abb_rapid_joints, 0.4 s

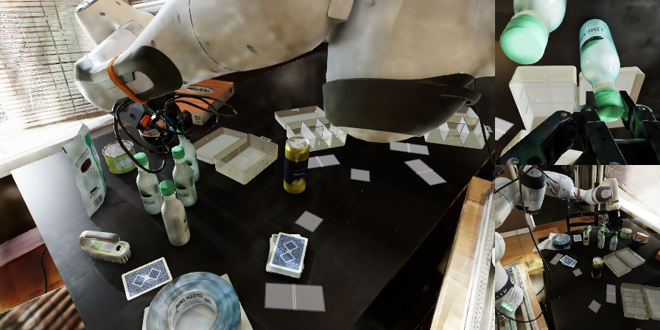R joints 47 74 -62 -68 39 110 89, 735 60 151, -2 -39 -92, 100 -5 0, 28. Camera 195 495 546, 49 -63 -60, -80 -60 -3
MoveAbsJ [47.0,74.0,-62.3,-67.7,39.3,110.4,89.3], vmax, fine, tool0;
g_MoveTo 27.7;

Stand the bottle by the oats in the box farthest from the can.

MoveAbsJ [47.2,71.1,-65.2,-66.4,38.5,104.8,90.7], vmax, fine, tool0;
g_MoveTo 0.3;
